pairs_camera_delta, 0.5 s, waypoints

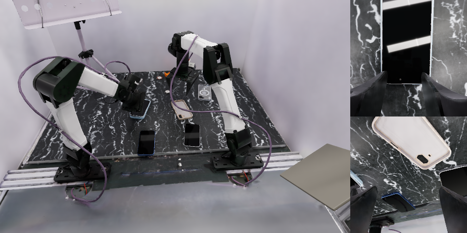R 22 -129 1051, 1 76 65, 91 26 -32, 84. L -194 -32 1056, 10 11 99, 99 12 -12, 46. Camera 719, 0 -75 -66

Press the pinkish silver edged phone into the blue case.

R: position x=+0 y=+0 z=+0 rotation rx=+0.1 ry=+0.0 rz=+0.0 grip=+1 | L: position x=-1 y=+26 z=+13 rotation rx=-2.0 ry=-0.8 rz=-0.3 grip=+1
